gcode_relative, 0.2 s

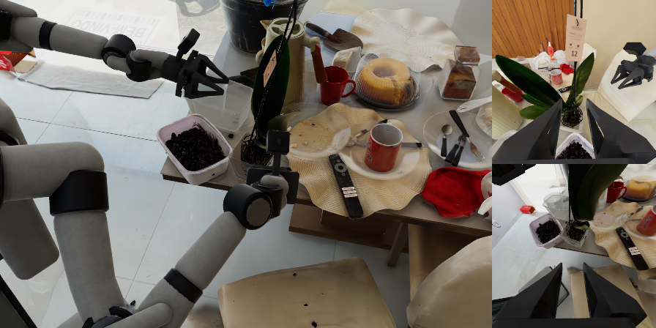R 427 -276 202, 48 67 -56, 73 -66 -16, 34. L 497 -65 284, 51 -84 -21, -86 -52 0, 39. Camera -87 -751 990, 47 49 -73, 72 -69 0

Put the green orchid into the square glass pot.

M2
